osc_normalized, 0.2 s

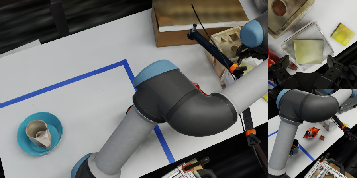R 303 -672 192, -10 10 -99, -69 -72 -1, 85. Camera -128 6 1235, 44 -19 -88, -39 -92 0

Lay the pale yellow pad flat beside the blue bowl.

[-0.014, 0.012, -0.124, -0.001, 0.000, 0.013, -1.00]
